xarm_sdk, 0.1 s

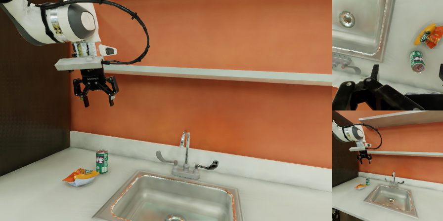R 502 61 350, 22 -7 -97, -21 97 -12, 83. Camera -81 -359 459, 95 28 -16, 29 -96 6
arm.set_servo_cartesian([501.8, 61.3, 349.7, -172.9, 11.2, -166.3])
arm.set_gripper_position(850)

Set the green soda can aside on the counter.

arm.set_servo_cartesian([532.9, 82.0, 312.7, -174.8, 11.5, -162.2])
